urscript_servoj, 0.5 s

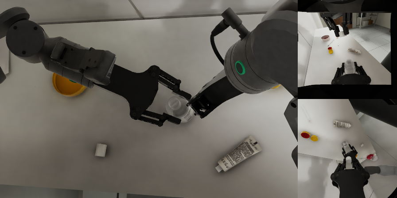R joints 65 67 -73 -125 -74 -64 8, 290 -103 145, 0 49 -87, -75 58 33, 20. L joints -44 38 77 -83 -38 -9 -59, 295 -48 45, -32 -88 -34, -94 34 0, 35. Camera 160 -194 701, 21 28 -94, 7 -96 -27
servoj([1.1427, 1.1774, -1.2746, -2.1755, -1.2868, -1.1169, 0.1406]) # right
rq_move(184) # right
servoj([-0.7743, 0.6588, 1.3428, -1.4512, -0.6639, -0.1647, -1.0273]) # left
rq_move(133) # left

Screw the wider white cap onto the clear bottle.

servoj([1.1922, 1.1827, -1.3313, -2.1763, -1.2862, -1.0960, 0.1276]) # right
rq_move(255) # right
servoj([-0.8283, 0.6943, 1.3341, -1.5766, -0.6713, 0.0075, -0.9904]) # left
rq_move(255) # left
